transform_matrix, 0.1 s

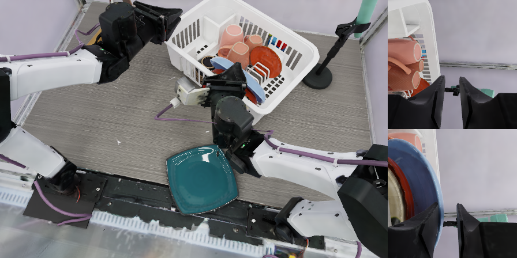R 316 -92 225, 98 22 -1, 4 -13 99, 24. L 444 83 253, 95 -27 -12, 9 -11 99, 21. Camera -98 -68 715, 43 8 -90, 19 -98 1
right matrix: -0.215 0.037 0.976 0.316 0.967 -0.133 0.218 -0.092 0.138 0.990 -0.007 0.225; gripper: 0.024
left matrix: 0.284 0.095 0.954 0.444 0.955 -0.110 -0.274 0.083 0.079 0.989 -0.122 0.253; gripper: 0.021

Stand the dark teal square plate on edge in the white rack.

right matrix: -0.200 0.025 0.980 0.311 0.966 -0.160 0.201 -0.093 0.162 0.987 0.007 0.214; gripper: 0.023
left matrix: 0.513 0.052 0.857 0.401 0.823 -0.314 -0.474 0.062 0.245 0.948 -0.204 0.219; gripper: 0.020
